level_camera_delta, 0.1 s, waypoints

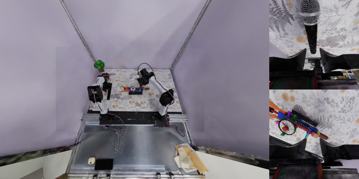R 96 797 520, -24 91 34, 87 4 49, 55. L -342 904 494, 1 100 2, 100 -1 0, 53. Camera 972, 0 87 50, 100 0 0

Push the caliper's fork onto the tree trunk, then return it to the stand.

R502509507511478513512 L499500500500499501501
